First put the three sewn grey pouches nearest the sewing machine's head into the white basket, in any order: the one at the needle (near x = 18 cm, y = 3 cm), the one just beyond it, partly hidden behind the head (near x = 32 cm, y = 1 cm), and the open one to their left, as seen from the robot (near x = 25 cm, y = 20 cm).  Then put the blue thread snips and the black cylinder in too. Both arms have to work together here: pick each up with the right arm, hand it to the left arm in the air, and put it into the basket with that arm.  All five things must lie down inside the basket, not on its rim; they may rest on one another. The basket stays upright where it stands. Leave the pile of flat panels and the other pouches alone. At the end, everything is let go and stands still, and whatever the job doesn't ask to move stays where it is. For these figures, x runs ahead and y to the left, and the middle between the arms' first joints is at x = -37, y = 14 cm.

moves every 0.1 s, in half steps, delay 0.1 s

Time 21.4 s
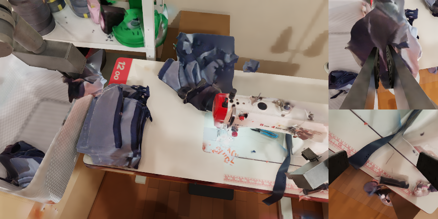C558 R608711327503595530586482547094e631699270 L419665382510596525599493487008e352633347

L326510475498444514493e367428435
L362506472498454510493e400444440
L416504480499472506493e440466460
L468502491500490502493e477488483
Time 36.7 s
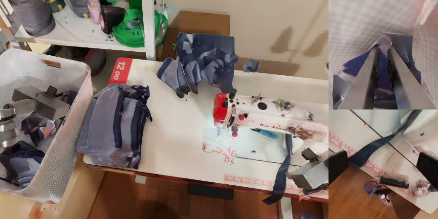C558 R608711327503595530586482547094e631699270 L398722404521571568590514458009e313655313

hold
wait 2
L500510500
L500520500
L500520498e508542483
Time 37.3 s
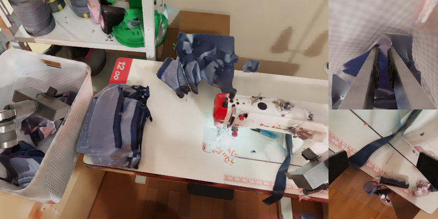C558 R608711327503595530586482547094e631699270 L397724404520571568590514458009e313657312

L500516498e509550478
L502512498500498500536
L502504498500500500536
L500502500500500500521
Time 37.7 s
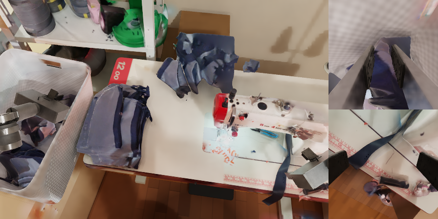C558 R608711327503595530586482547094e631699270 L397726404520571568590514459044e314663309

hold
hold
hold
L514458496496514499500
L527418492491528495500
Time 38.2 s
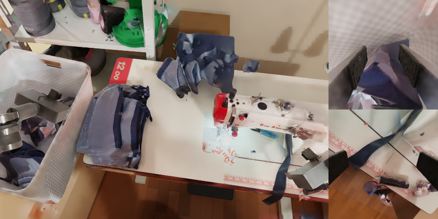C558 R608711327503595530586482547094e631699270 L399725403523572565588513455044e313658310

L528394496493532495500
L527398494493532495500e481420509
L530398496491532493500e491436509
L534402495489530494500
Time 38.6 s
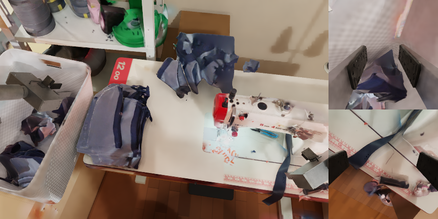C558 R608711327503595530586482547094e631699270 L405704401541575552574506433044e310641314

L546408509491530493500
L556418522491532495500
L571426530489532496505e565510571
L580432537490532498505e585526580
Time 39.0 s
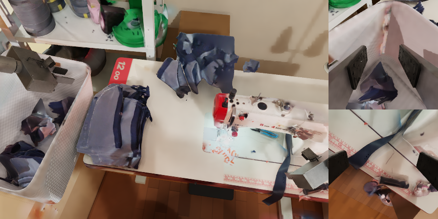C558 R608711327503595530586482547094e631699270 L415686406553577536556500417047e317633324

L586440534489532496505
L584436536489532496500
L580436537490532498505
L582436536490534498500e637482579
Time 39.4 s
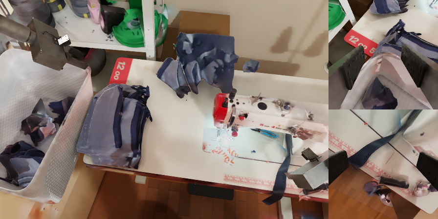C558 R608711327503595530586482547094e631699270 L431675413560578516535492407054e339632341

L582436536490534498505e657470574
L586438532490534498500
L553458518494518499500
L523482503
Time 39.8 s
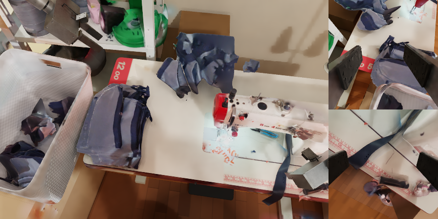C558 R608711327503595530586482547094e631699270 L447662420563577498514487402058e363624352

hold
hold
hold
R493508507504504501500e493508493
R476526526513512506500e478528473
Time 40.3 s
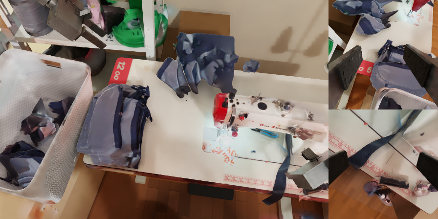C558 R608711328503595531587482546094e630701268 L447662420563577498514486402058e367622353

R456544543522522511500e460546451
R445550549528528512500e448556435
R444544545530528514500e444556425
R452534531526522512500e449546431
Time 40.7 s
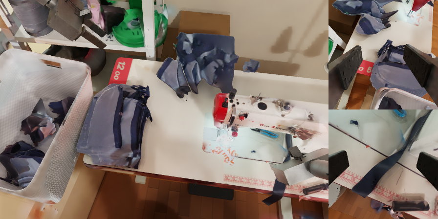C558 R598720338503587549595483525094e622709259 L447662420563577498514486402058e367622353

R470520517515514508500e467528452
R486508504507504503500e487510480
hold
hold
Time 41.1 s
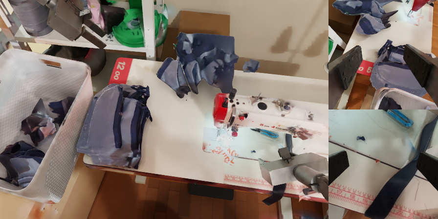C558 R594723340503584555597485518094e617714252 L447662420563577498514486402058e367622353

hold
hold
R499500504500502502500e496502499
R496502515507506503500e488506490
R490504528513510506500e478514477
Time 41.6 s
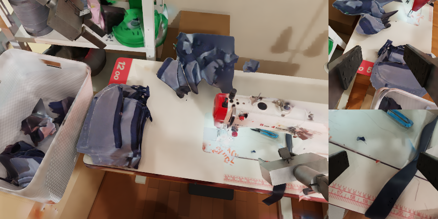C558 R594722341503582557598485516094e615715250 L447662420563577498514486402058e367622353

R489506538519512507500e468518464
R488506544524516509500e461522455
R488504544526518510500e454522448
R490502542527518508500e449522443
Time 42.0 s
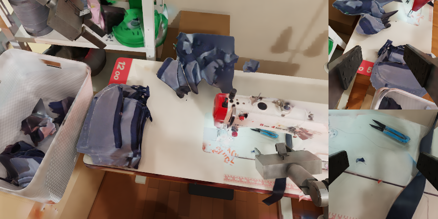C558 R591723351505571570599490503094e608718242 L447662420563577498514486402058e367622353

R491500538529518508500e446520437
R495496531531518505500e446516433
R495494521529514504500e446512435
R494492513525512504500e448508439
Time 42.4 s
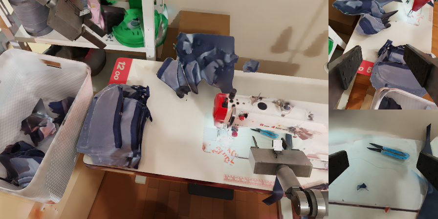C558 R590721358512554583599495489094e598721229 L447662420563577498514486402058e367622353

R491492507523510503500e454504446
R492492503520508501500e463502453
R494494499514506500500e472500464
R495496497508502501500e483500480
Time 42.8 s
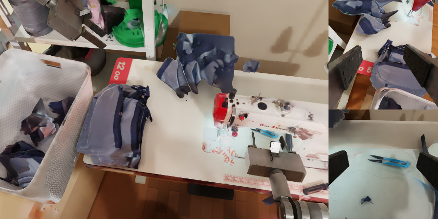C558 R589719359517542589598499482094e590722220 L447662420563577498514486402058e367622353

Re493500491
hold
hold
hold
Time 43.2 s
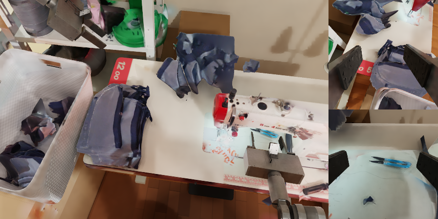C558 R589719359517540590598499482094e589722219 L447662420563577498514486402058e367622353

hold
R502506512
R503512522
R504514524
R505512521
R505512521
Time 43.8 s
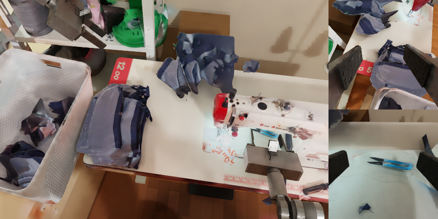C558 R590722363517541590598499482094e589722221 L447662420563577498514486402058e367622353

R504512524
R504512526
R503510520
R503510520
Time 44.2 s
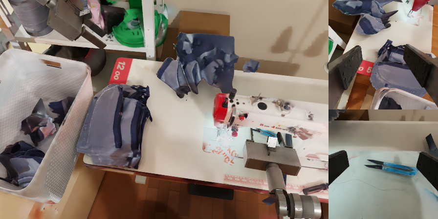C558 R591725368517541590598499482094e590722225 L447662420563577498514486402058e367622353

R503512522498498500500
R504514524
R503508518e492500511
R503508518e491500509
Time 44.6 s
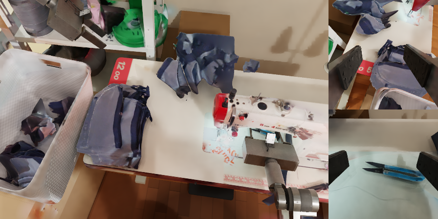C558 R591727372516542590599499483094e590722228 L447662420563577498514486402058e367622353

R503512522
R504514524
R504512524
R504512524
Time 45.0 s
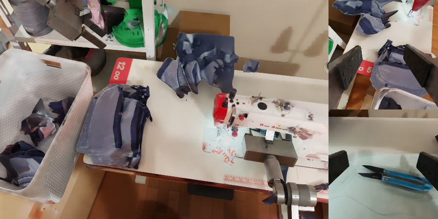C558 R592730377516542590598499483094e590722231 L447662420563577498514486402058e367622353

R503510520
R503510520
R504512524
R502508516
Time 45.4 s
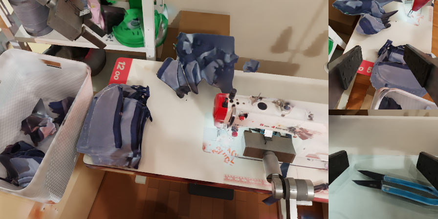C558 R593733381516542590598499483094e590722234 L447662420563577498514486402058e367622353

R502504512
R502508514
R494504499
R487502482
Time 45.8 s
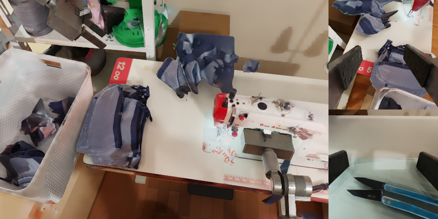C558 R593733383516541590598500482094e590722236 L447662420563577498514486402058e367622353

R485502478
R484502476
R484500476
R484502476
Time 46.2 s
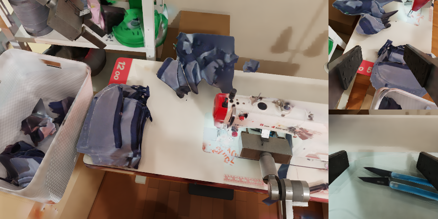C558 R590733379516541590598500483094e587722232 L447662420563577498514486402058e367622353

R484502476
R484502476
R484502476
R484502476
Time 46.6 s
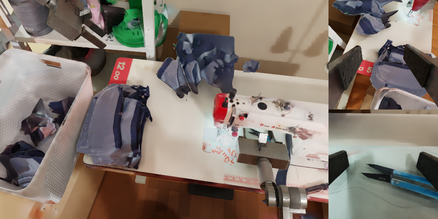C558 R587733374516541590599499483094e585723227 L447662420563577498514486402058e367622353

R484502476
R485502478
R485502478
R482502476
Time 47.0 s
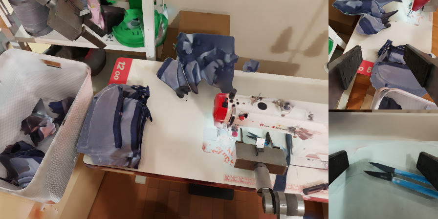C558 R583733369516541590599499483094e582722222 L447662420563577498514486402058e367622353

R484502476
R484502476
R484502476
R484502476
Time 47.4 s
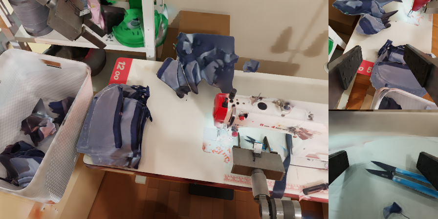C558 R580733364516541590599499483094e579722218 L447662420563577498514486402058e367622353

R490482487
R497466496
R509474493494492499500
R516490487488484500500
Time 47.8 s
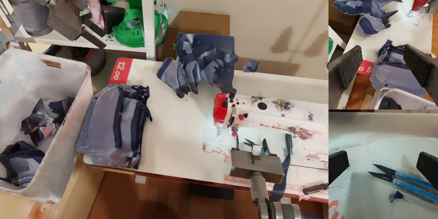C558 R578730361513543589599500486094e581722217 L447662420563577498514486402058e367622353

R522496487488484500500
R519496489490488499500
R515496492490490499500e541498516
R513496492490490499500
